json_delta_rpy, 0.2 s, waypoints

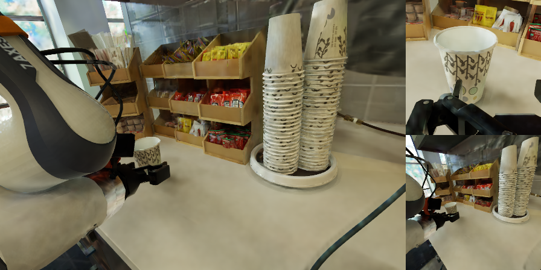R 432 -93 82, 83 47 -30, 50 -87 2, 88. Camera 206 -510 342, 67 63 -39, 65 -75 -11

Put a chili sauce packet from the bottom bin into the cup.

{"arm": {"position": {"x": 14.9, "y": -35.3, "z": 15.3}, "rotation": {"roll": 0.0, "pitch": 2.2, "yaw": -6.6}, "grip": 0.95}}
